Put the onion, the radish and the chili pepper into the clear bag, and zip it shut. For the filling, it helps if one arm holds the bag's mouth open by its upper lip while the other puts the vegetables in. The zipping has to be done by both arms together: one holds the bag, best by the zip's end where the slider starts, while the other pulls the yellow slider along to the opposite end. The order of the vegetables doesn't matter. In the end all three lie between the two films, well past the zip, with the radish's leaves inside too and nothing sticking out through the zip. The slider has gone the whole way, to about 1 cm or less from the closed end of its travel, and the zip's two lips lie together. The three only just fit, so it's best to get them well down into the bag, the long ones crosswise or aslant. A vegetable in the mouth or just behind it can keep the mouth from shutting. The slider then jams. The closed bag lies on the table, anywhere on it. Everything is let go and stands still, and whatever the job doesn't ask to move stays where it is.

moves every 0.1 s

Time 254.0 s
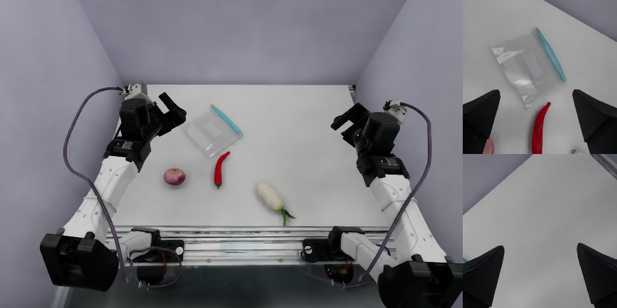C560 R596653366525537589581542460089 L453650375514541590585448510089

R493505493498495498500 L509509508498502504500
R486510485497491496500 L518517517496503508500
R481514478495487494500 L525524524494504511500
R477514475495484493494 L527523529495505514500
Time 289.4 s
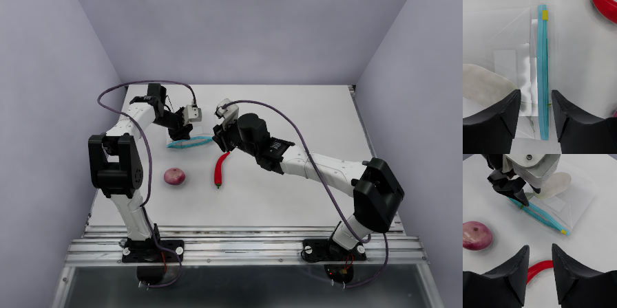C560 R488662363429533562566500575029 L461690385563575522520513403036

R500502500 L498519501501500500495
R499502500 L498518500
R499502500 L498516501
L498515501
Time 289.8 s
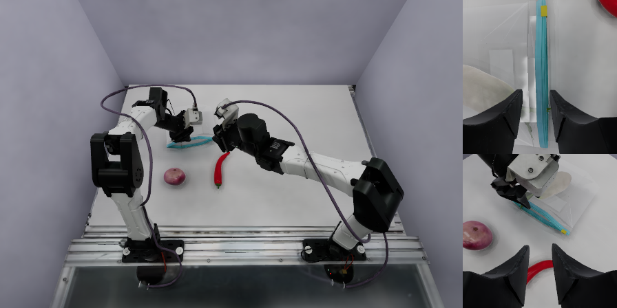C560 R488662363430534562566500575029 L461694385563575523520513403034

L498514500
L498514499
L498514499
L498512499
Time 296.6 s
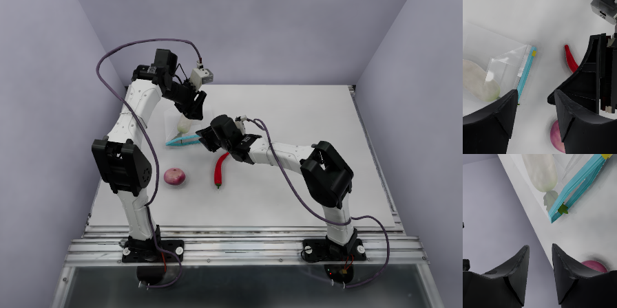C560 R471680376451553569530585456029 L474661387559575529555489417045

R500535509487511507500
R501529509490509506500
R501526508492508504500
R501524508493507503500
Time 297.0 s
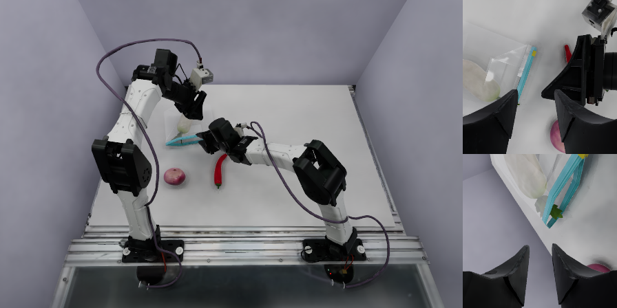C560 R470686377452556567521582447029 L474661387559575529555489417045

R501523508494506503500
R501523508494505503500
R502524507494505502500
R501522507495504502500
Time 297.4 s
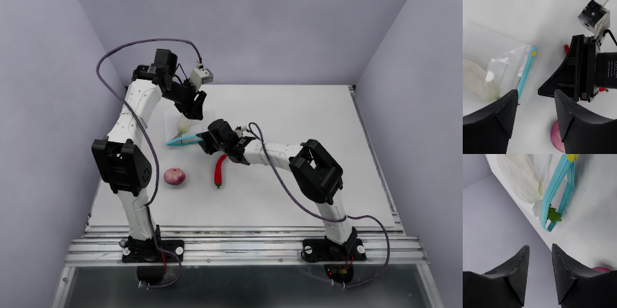C560 R470688378453558567516580442029 L474661387559575529555489417045

R501518506497503501500
R502516504
R502514504
R502514504
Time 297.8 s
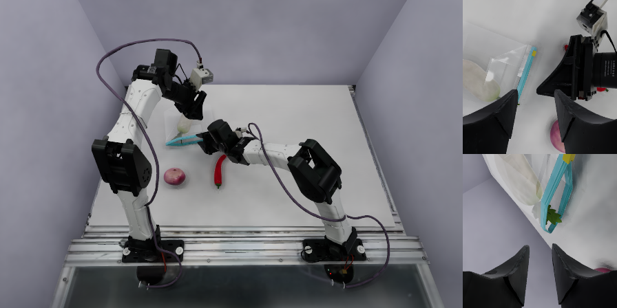C560 R470689379453558567514579441029 L474661387559575529555489417045

R503514503
R503514503
R502510502
R502506501
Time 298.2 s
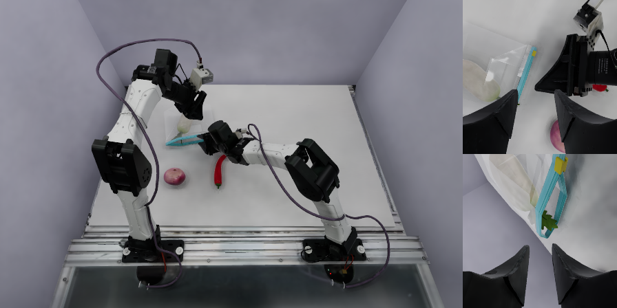C560 R470692380454559567514579440029 L474661387559575529555489417045

R501502499
hold
hold
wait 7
R497504507500501499507
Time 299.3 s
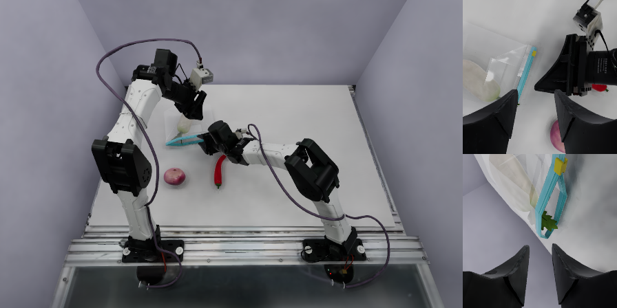C560 R470692380454559567514579440030 L474661387559575529555489417045

R494507515500501499507
R491510521500501499507
R490510524
R493507519500501499500
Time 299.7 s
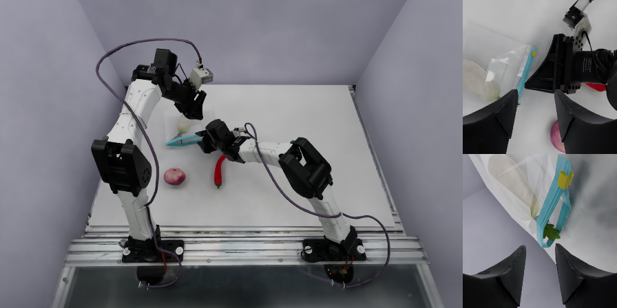C560 R468696384455559567513579440037 L474661387559575529555489417045

R494505515
R493503512
R493504511
R495504509
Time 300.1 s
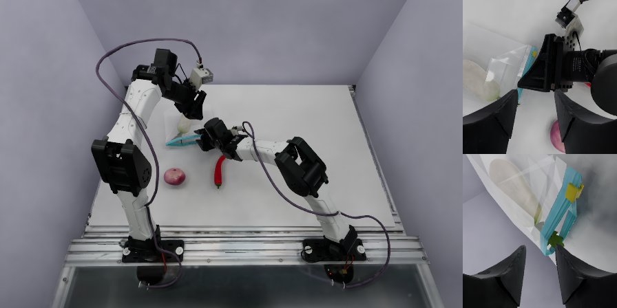C560 R466697387455558568512579440037 L474661387559575529555489417045

R496505508
R496504509
R494504510
R495504509
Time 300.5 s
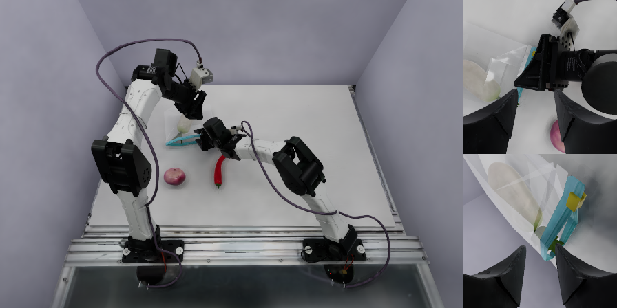C560 R465698389455558568512579440037 L474661387559575529555489417045

R496503507499499499481
R497502504499499499481
R498499504500499499486
R498499503
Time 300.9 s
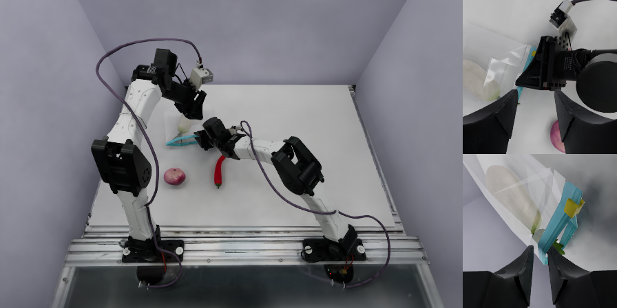C560 R465699390456559568512579440019 L474661387559575529555489417045

R498499503
R498499503
R499500502
R500502500499499499481
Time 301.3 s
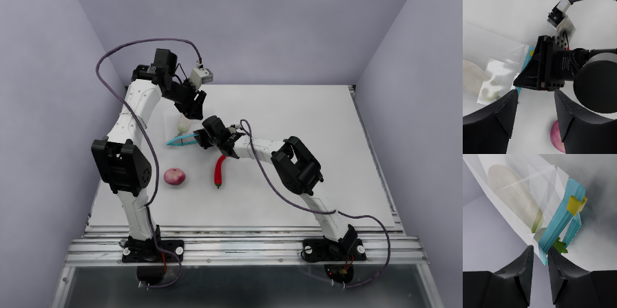C560 R464699391456559568512579440015 L474661387559575529555489417045

R500502500499499499481
R499501499500500500488
R500503499
R500503498
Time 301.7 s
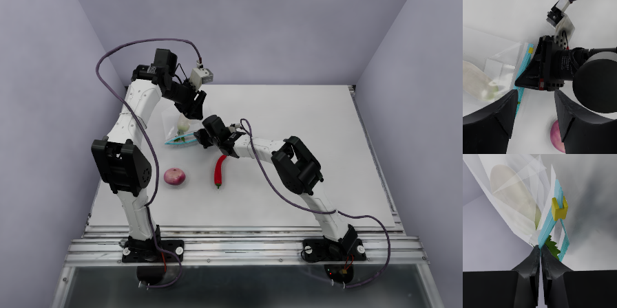C560 R464698391455559568512579440003 L474661387559575529555489417045

R500504498
R500503498
R500503498
R500503498
R501503499
R501503499
R502503500
R502503500
R502503500
R501503499
R501503499
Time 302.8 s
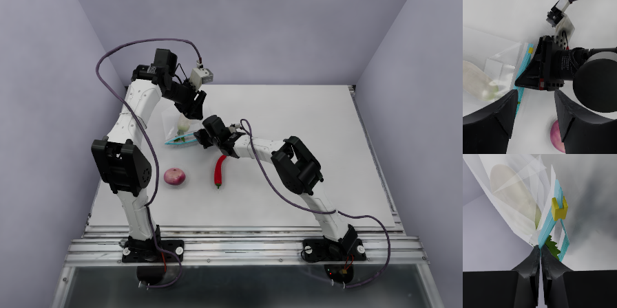C560 R464698391455558568512579440003 L474661387559575529555489417045

R501503500
R502503500
R502502500
R501493499 L495492500500500498500
R501483500 L489484500501499497500
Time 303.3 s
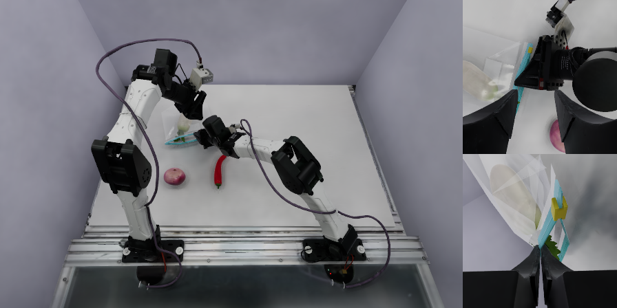C560 R464698391455558568512579440003 L474661386559575528555488417045

R503474499498498500497 L485476500501499495500
R506465500497497502497 L480469503503498495500
R508457498495492505497 L479467503503498494500
R511449497493488508497 L481471501502498494500
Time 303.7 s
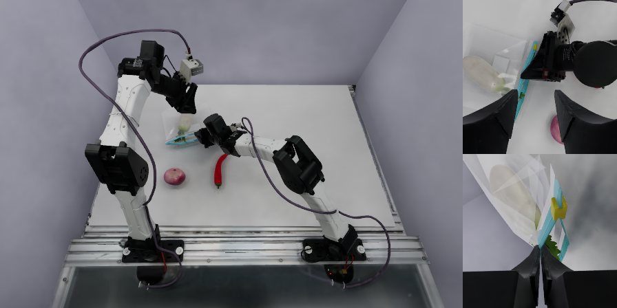C560 R466697391454560565513577438003 L468651387562571533557489418045

R512443497492485511497 L482475499500499494500
R512439496492483513497 L482479500499499494500
R509436494493482514497 L488488501499500496500
R506432491494481515497 L494501502497501497500
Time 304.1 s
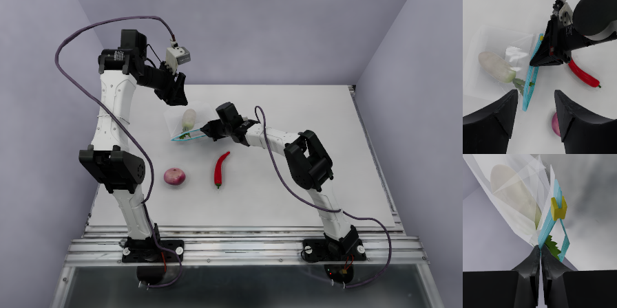C560 R472692393444564553514570430003 L463641386564567537558489419045

R504428490495481516497 L499511502495501498500
R503425489496480518497 L500511504496501499500
R499430490499484515497 L499510506
R496435491503487513497 L499509507
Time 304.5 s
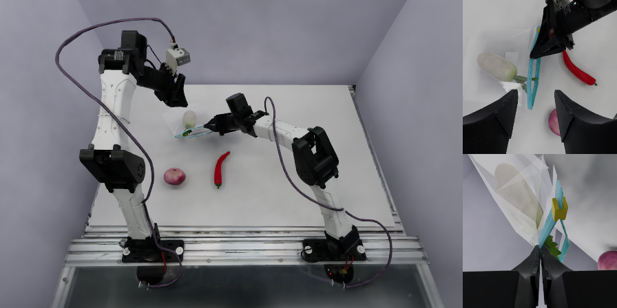C560 R476687392434564540515563424003 L463643385565568535557486419045

R496433491503487513497 L499507506
R499430493503487514498 L499504504
R500427494503487515498 L498500502
R502433497505489513498 L499497501
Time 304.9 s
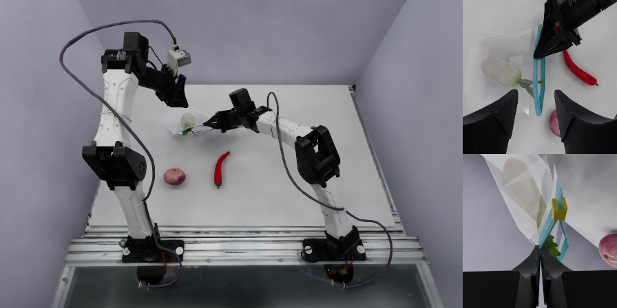C560 R476682391427561532517561422002 L463645387565568533557485419045

R502437496505490512498 L499497500
R500439494505490511498
R499438493505490511498
R500439495505490511498
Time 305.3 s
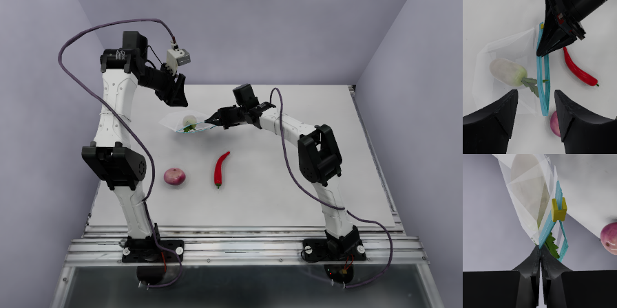C560 R477678391424559527518559421002 L463644387565568534557486419045

R501442496505491511498
R502444496504491511498
R501449496505492510498
R499453495506493509498
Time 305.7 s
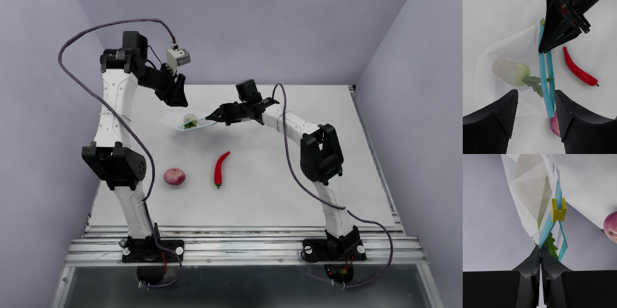C560 R478674391421556523518558421002 L463644387565568534557486419045

R498457495506494508498
R497459495506494507498
R498459496507495507498
R498458497507495507498
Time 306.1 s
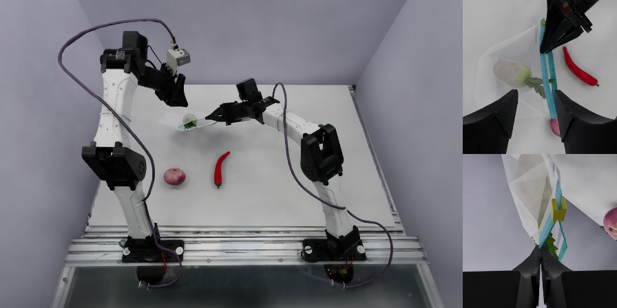C560 R478673391419555521519558421002 L463644387565568534557486419045

R498462498507496507498
R499467498506497506498
R501475499505498504498
R500482500504499503498
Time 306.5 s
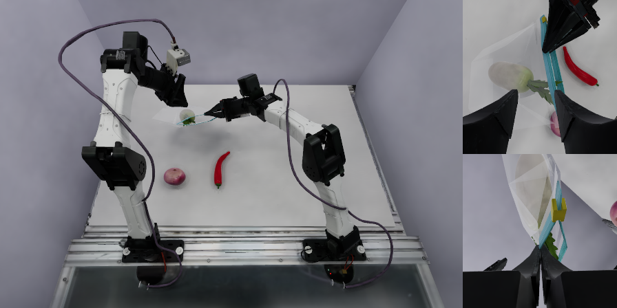C560 R478665390416550521519562424002 L463644387565568534557485419045

R500490501
R500498501
R500503501
R500504501
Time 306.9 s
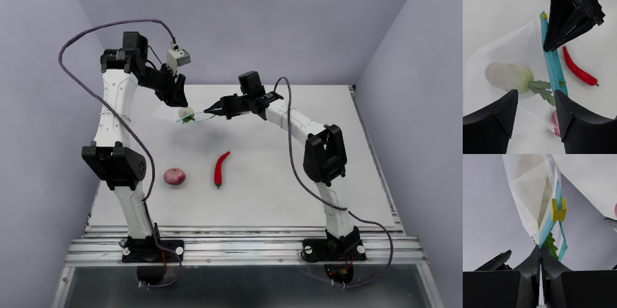C560 R478663390415549521518564425002 L463645387565568534557485419045

R500504501
R500505501
R500505501
R500505500
R500505500
R500506500
R500506500
R501505500505503502498
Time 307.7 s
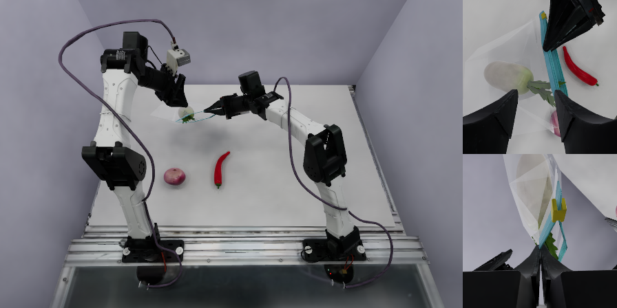C560 R478662390415548522517565426002 L463645387565568534557485419045

R501505500511506505498
R501503500516508507498
R499490503522510511498
R497478507526511514498
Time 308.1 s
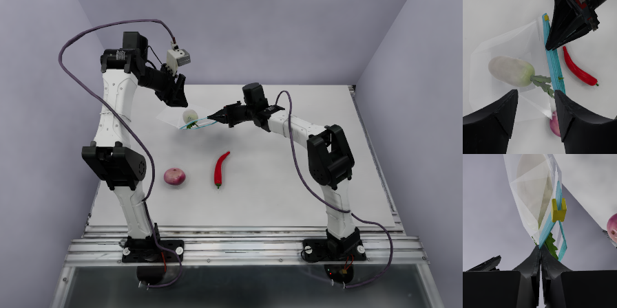C560 R481670389416543532511572432002 L463645387565568534557485419045

R494474506527511515498
R493473505527510515498
R494475505527510515498
R497476505526511515498
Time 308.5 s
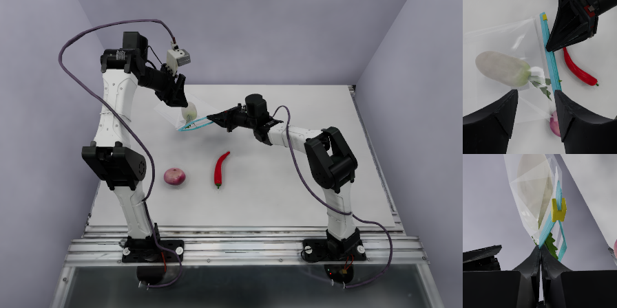C560 R480669389415526546499586449002 L463645387565568534557485419045

R498476504526511515498
R498477504520509513498
R497482503514506509498
R497490503508504506498
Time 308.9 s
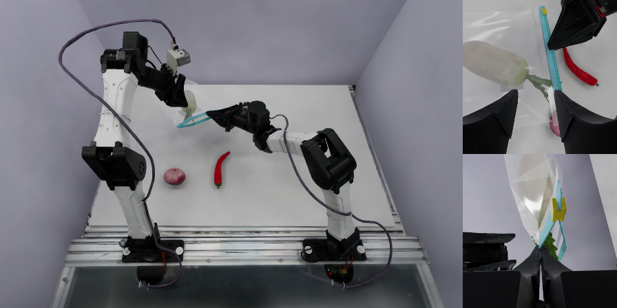C560 R480663390416509554487593465002 L463645387565568534557485419045

R498499503504503503498
R498505501
R497508501
R497510500
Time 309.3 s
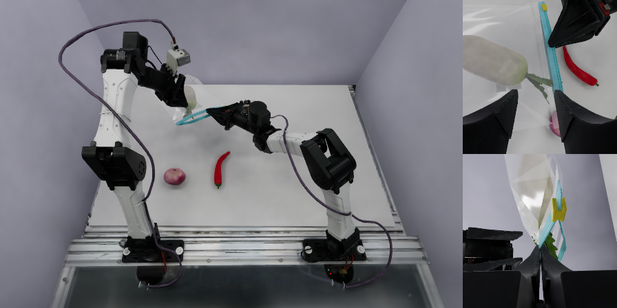C560 R480660390417504556484594470002 L463645387565568534557485419045

R497511500
R498512501
R499512502
R500509502
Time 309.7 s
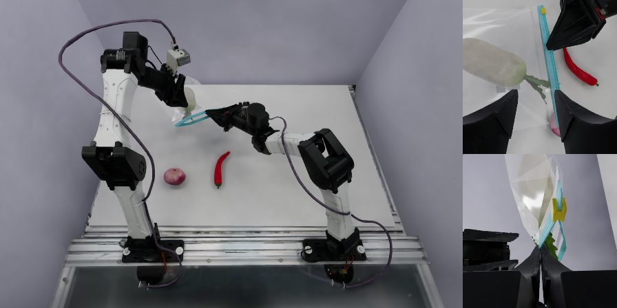C560 R479663390418504556484594469002 L463645387565568534557485419045

R501503501
hold
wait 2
R500506500495498493498
R500513501490496487498
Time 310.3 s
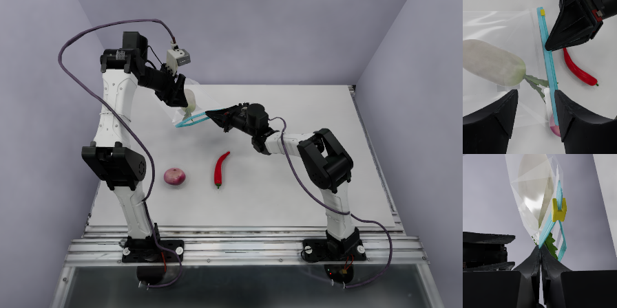C560 R479665390418508556486593466002 L463644387565568534557485419045

R499519500485494481498
R497513500485492478498
R499500500491493484498
R501501499491493485498
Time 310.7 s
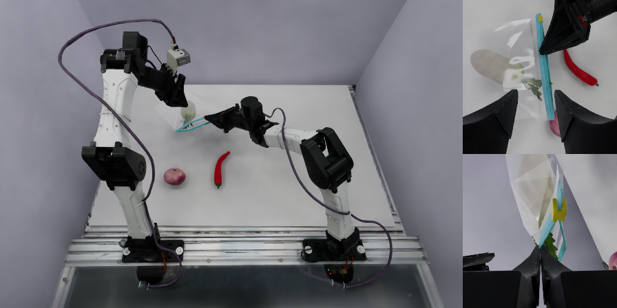C560 R478672391419530550504588453002 L463644387565568534557485419045

R503507497490494485498
R502506498490494485498
R502502498494495489498
R502508498493495490498
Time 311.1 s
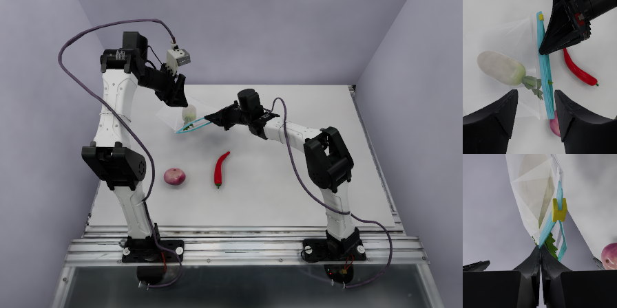C560 R478672391421542545515584447002 L463644387565568534557485419045

R503515497492495489498
R502514499491494488498
R502510499492494488498
R503506498493494491498
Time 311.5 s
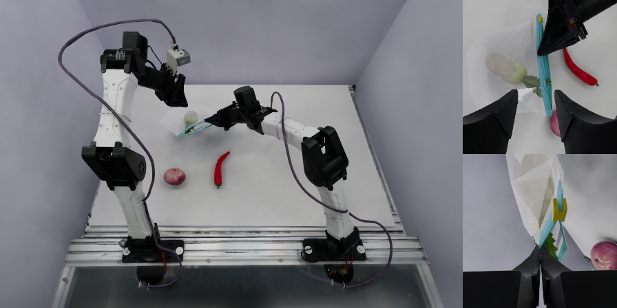C560 R477676391425553540524578442002 L463644387565568534557485419045

R504505497495495493498
R504504496496496496498
R503501497497497497498
R501497499499497499498
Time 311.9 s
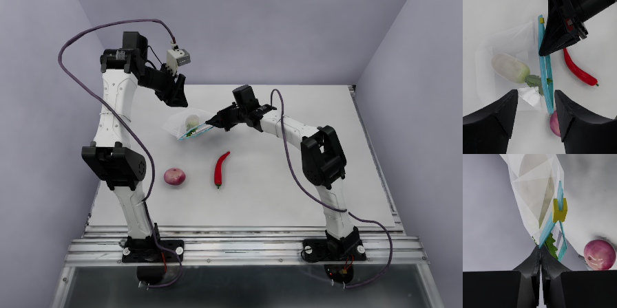C560 R478678390427558536529574439002 L463644387565568534557485419045

R501495500
R500494500
R501496500
hold
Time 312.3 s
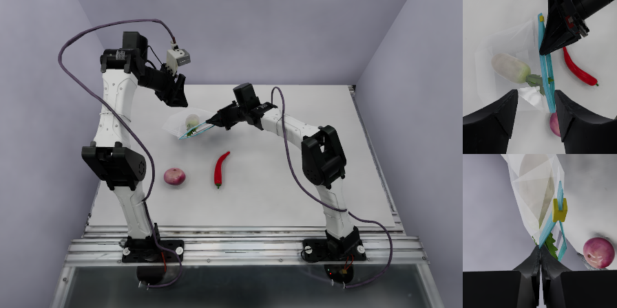C560 R478677390426558535530574440002 L463644387565568534557485419045

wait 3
R499502500500501500507
R499503500
R499503501
R499503501
R499503500
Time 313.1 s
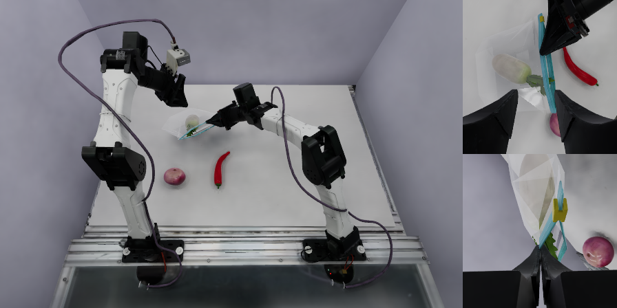C560 R478677390426558534531574440002 L463644387565568534557485419045

R500502500
R499501500
R499502500
R500501500
R500501501
R501502500
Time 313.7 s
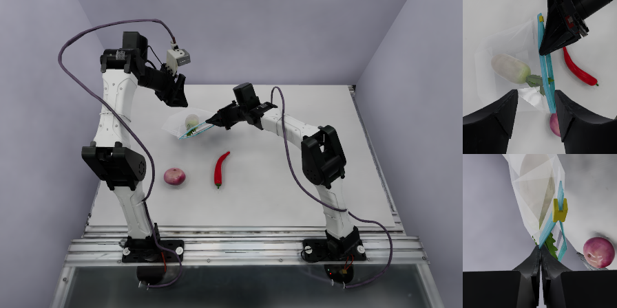C560 R478677390426557535530575441002 L463644387565568534557485419045

R501503500
R501503499
R501502500
hold
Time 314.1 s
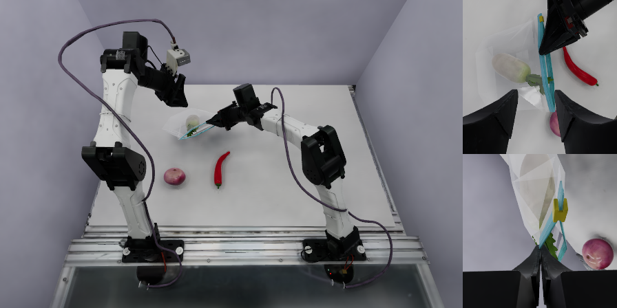C560 R479678390426558535530574440002 L463644387565568534557485419045

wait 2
R498509499503500501490
R496519500507500501498
R495528500511500501498
R493526503514500501498
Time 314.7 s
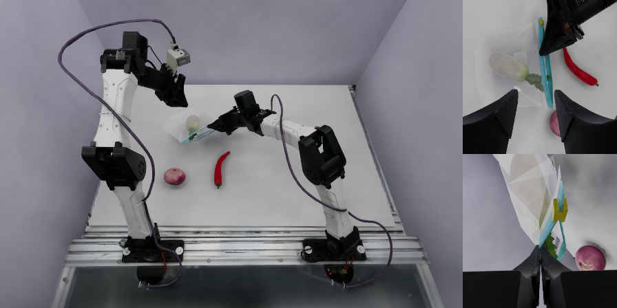C560 R479685390427557537529576442002 L463644387565568534557485419045

R490522503516500502498
R489519504516499502498
R491519503514499501498
R493514504511499500498
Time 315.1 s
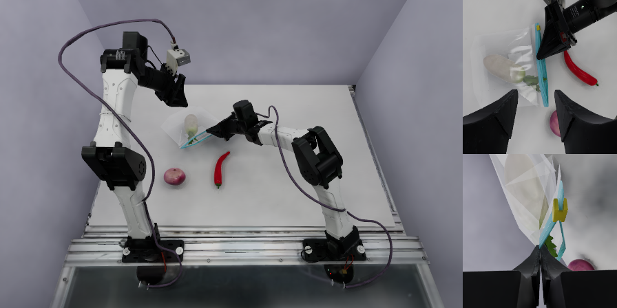C560 R477691390426551543527582450002 L463644387565568534557485419045

R495512504509500500498
R495510503509499500498
R496512501508499499498
R496516500507499498498
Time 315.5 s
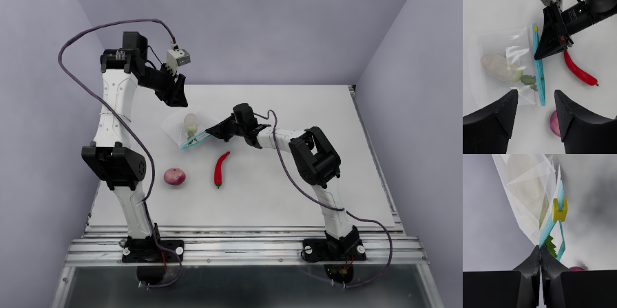C560 R477693391425547547526586455002 L463644387565568534557485419045

R496516499506499498498
R495516499506499498498
R496514499506499498498
R497511499505499498514
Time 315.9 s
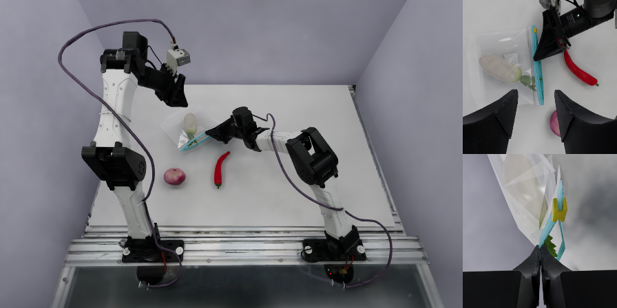C560 R476696391425545549526587458002 L463644387565568534557485419045

R498509499503499498515
R498507499503499498513
R498507499502499498500
R498508499502499498500
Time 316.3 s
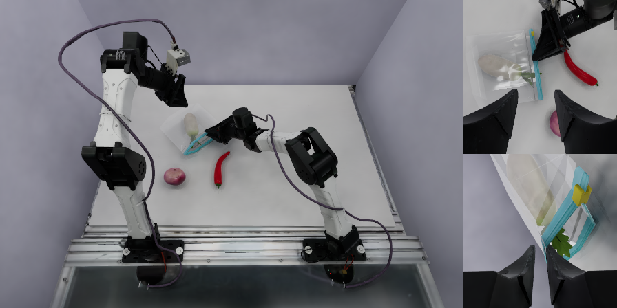C560 R476696391425544550526588460015 L463644387565568534557485419045

R498508498
R499506498
R499503499500499499516
R500500500500500499516
